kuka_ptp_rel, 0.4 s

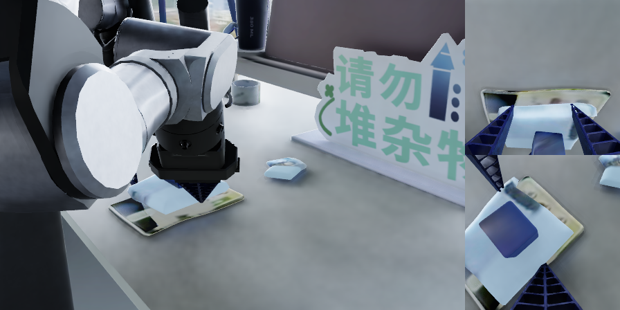R joints 10 -29 34 -132 -19 66 -104, 225 -62 34, 35 46 -82, 80 -60 1, 0. L joints -16 32 -47 -127 30 91 -78, 202 55 31, 5 -19 -98, 97 26 0, 77. Camera -134 -647 378, 54 76 -37, 81 -58 0

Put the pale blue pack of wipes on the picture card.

R: PTP_REL {A1 -0.34, A2 -0.91, A3 -0.22, A4 2.39, A5 -1.45, A6 -2.46, A7 -1.62}
L: PTP_REL {A1 0.73, A2 -0.91, A3 -0.96, A4 1.77, A5 -1.95, A6 -1.35, A7 -0.76}
L: GRIP(76.8)
